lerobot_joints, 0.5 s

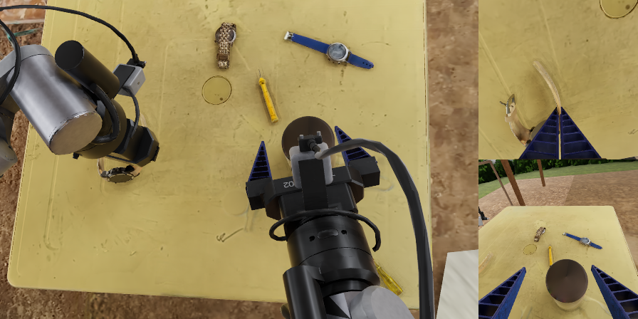R joints -8 -33 47 -109 17 24 -42, 376 -16 140, 74 54 -40, 55 -83 -10, 98. L joints -13 30 -21 -100 30 90 56, 287 233 32, 5 -3 -100, 11 -99 3, 4. Camera 208 -144 855, 15 26 -95, 38 -90 -19
{"right_j1.pos": -7.7, "right_j2.pos": -33.3, "right_j3.pos": 47.3, "right_j4.pos": -109.2, "right_j5.pos": 16.8, "right_j6.pos": 23.8, "right_j7.pos": -42.5, "right_grip.pos": 95, "left_j1.pos": -13.5, "left_j2.pos": 30.5, "left_j3.pos": -20.6, "left_j4.pos": -99.6, "left_j5.pos": 30.1, "left_j6.pos": 89.6, "left_j7.pos": 56.0, "left_grip.pos": 4}

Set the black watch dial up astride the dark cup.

{"right_j1.pos": -9.9, "right_j2.pos": -30.1, "right_j3.pos": 45.2, "right_j4.pos": -111.1, "right_j5.pos": -5.6, "right_j6.pos": 15.2, "right_j7.pos": -26.9, "right_grip.pos": 76, "left_j1.pos": -23.7, "left_j2.pos": 31.8, "left_j3.pos": -18.4, "left_j4.pos": -106.1, "left_j5.pos": 37.0, "left_j6.pos": 98.5, "left_j7.pos": 52.1, "left_grip.pos": 0}
